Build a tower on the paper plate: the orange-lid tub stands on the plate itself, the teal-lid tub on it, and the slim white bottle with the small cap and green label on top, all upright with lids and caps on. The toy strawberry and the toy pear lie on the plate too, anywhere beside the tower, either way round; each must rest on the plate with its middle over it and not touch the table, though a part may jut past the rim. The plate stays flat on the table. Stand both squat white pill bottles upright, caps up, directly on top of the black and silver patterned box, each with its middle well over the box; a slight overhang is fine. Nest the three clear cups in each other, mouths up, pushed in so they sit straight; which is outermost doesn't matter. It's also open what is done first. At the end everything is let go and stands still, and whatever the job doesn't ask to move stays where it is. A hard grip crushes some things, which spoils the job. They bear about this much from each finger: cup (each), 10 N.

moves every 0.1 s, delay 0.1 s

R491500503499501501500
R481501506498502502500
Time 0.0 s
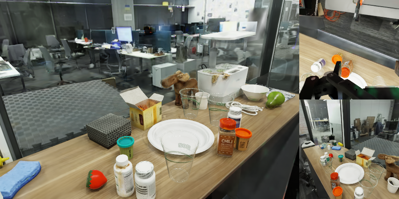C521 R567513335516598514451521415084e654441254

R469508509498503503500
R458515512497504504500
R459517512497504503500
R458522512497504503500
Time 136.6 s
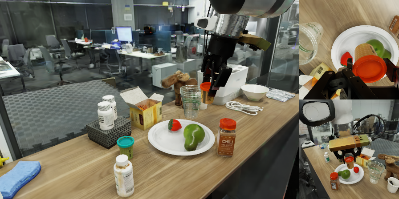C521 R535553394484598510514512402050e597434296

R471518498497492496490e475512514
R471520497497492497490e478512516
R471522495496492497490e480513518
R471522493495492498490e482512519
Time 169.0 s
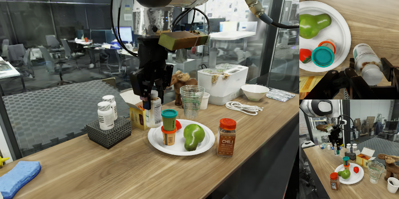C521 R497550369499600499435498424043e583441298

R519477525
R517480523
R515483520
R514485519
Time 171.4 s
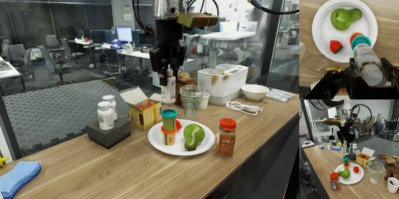C521 R507542388500600500436500423043e585441303

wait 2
R499506499
R499511499
R498514499
R498514499
R497513499
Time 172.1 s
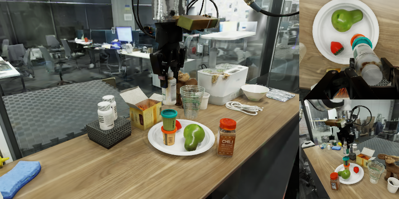C521 R508544388502600499436501423043e584441303

R496512499
R496512498
R496511498501501503490
R496511497500501503490
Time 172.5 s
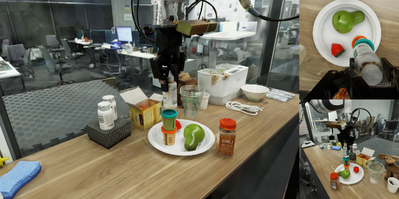C521 R508547388504600500436502423043e583442303

R497510496500501503490
R496508496500501504490
R496507496500501504490
R495505496500501504490
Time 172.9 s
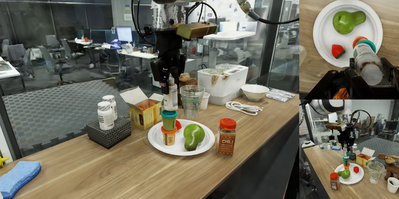C521 R509548388504600500436503423043e582442303

R495504496500501504490
R495504496500501504490
R495504496500501504490
R496504496500500504490
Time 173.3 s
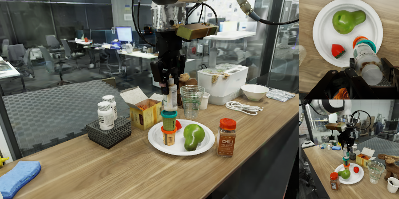C521 R508549388503600500436502423043e582442303

R497502496
R499499497
R500497497
R501496498
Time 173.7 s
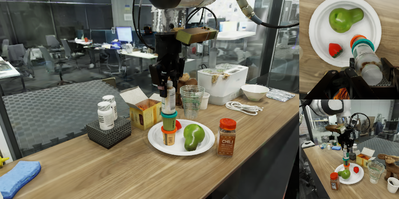C521 R507550387501600500436501423043e582442303

R501496498
R501498499
hold
hold
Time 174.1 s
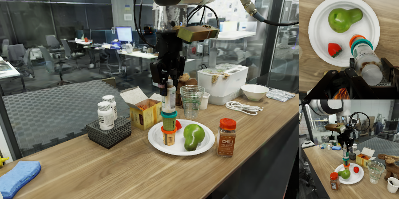C521 R508549387500600500436500423043e584442303

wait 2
R500503501
R500505501
R500505502500501499517
R500504502500501499517
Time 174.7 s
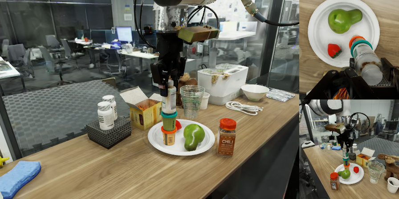C521 R508550386500600500436500423043e584442303

R499503502500501499517
R499503502500500499512
R499503502
R499503502
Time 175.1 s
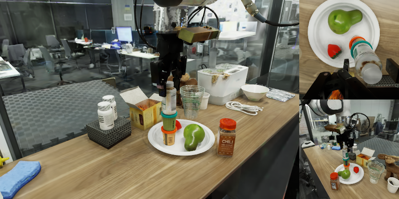C521 R508550386500600500436500423060e584442303

R499503502
R499503503
R499503503
R499502502
R498500502
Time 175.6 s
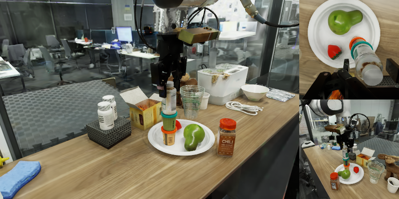C521 R508551386501600499436500423060e583442303

R498499502
R498490502
R499482501
R501468500
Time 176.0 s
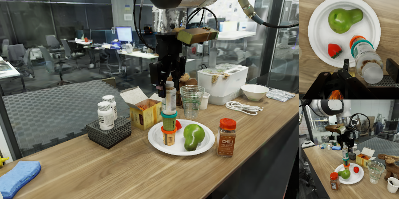C521 R507550387500600500436500423060e583442303

R504457498
R516450488
R529448479
R536457472
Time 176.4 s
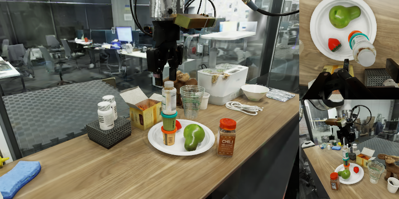C521 R506541387500600500437500422060e586441303

R536469468
R534482467
R531491470
R527495474
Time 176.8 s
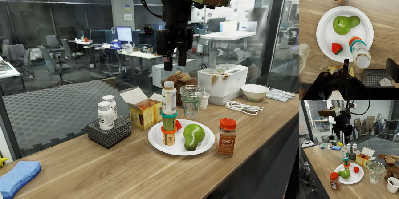C521 R513530382500600500437500422060e597435300

R523497479
R521499481
R519500483
R519502483
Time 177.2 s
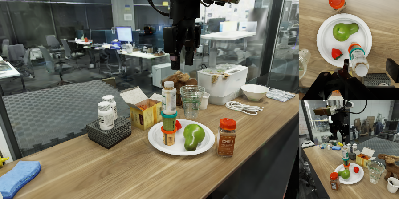C521 R517530379500600499437500422060e602433299

R518502484
R517503485
R514502487
R511501489
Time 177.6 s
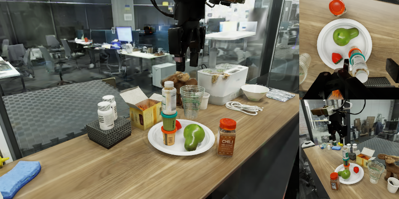C521 R519530377501600498437500422060e605433298

R509500491
R508500492
R506500493
R505500496
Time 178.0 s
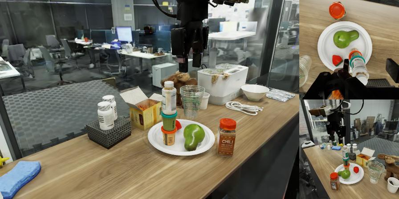C521 R521530375502600499437501423060e607432298

R503500498
hold
hold
R499501502
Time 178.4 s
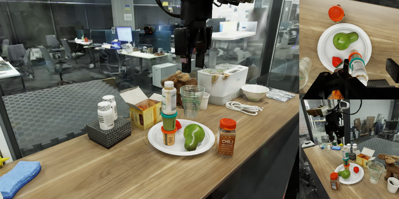C521 R522530374501600499436500423060e609432298

R499501502
R499501502
R499501502
R499501502
R499501502
R499501502
R499501502
R499501502
R499500502
R499500502
R499499502
R499499502
